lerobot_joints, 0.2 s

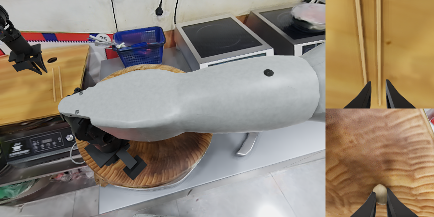R joints -61 -16 99 106 42 46 78, 329 143 140, 3 2 -100, -79 61 -1, 13. L joints 70 60 -89 -63 -29 -53 57, 641 544 176, 0 0 -100, -50 87 0, 18. Camera 198 -15 555, 57 9 -81, 7 -100 -6
{"right_j1.pos": -61.4, "right_j2.pos": -15.8, "right_j3.pos": 99.3, "right_j4.pos": 106.4, "right_j5.pos": 42.4, "right_j6.pos": 46.3, "right_j7.pos": 77.8, "right_grip.pos": 14, "left_j1.pos": 70.4, "left_j2.pos": 60.2, "left_j3.pos": -89.3, "left_j4.pos": -62.6, "left_j5.pos": -28.7, "left_j6.pos": -52.9, "left_j7.pos": 56.9, "left_grip.pos": 20}

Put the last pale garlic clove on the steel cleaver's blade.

{"right_j1.pos": -63.1, "right_j2.pos": -16.5, "right_j3.pos": 98.4, "right_j4.pos": 108.9, "right_j5.pos": 40.0, "right_j6.pos": 45.4, "right_j7.pos": 79.4, "right_grip.pos": 5, "left_j1.pos": 70.4, "left_j2.pos": 60.2, "left_j3.pos": -89.3, "left_j4.pos": -62.6, "left_j5.pos": -28.7, "left_j6.pos": -52.9, "left_j7.pos": 56.9, "left_grip.pos": 20}
